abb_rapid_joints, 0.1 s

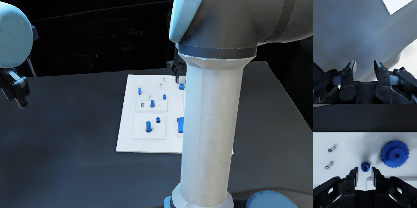R joints -191 -63 104 -131 -90 0, 604 -226 56, 0 0 -100, -19 -98 0, 27. L joints -205 -117 117 -90 -89 18, 328 247 311, 0 2 -100, -69 -72 -2, 36. Camera -124 0 723, 67 -11 -73, -16 -99 0
T_ROB_R: MoveAbsJ [-190.6,-63.2,103.9,-130.5,-89.8,0.3], vmax, fine, tool0;
T_ROB_R: g_MoveTo 26.8;
T_ROB_L: MoveAbsJ [-205.0,-117.0,117.0,-89.7,-88.9,18.4], vmax, fine, tool0;
T_ROB_L: g_MoveTo 35.9;

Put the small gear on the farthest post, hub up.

T_ROB_R: MoveAbsJ [-190.7,-62.1,104.4,-132.1,-89.8,0.2], vmax, fine, tool0;
T_ROB_R: g_MoveTo 26.6;
T_ROB_L: g_MoveTo 35.7;
